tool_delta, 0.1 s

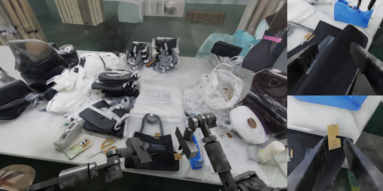R 239 836 390, 1 100 0, 26 0 -97, 28. L 56 833 397, 69 63 36, 48 -1 -88, 57. Base. Camera 966, 0 68 73, 100 0 0

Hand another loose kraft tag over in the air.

R481493499500500503472 L520532526487503510499
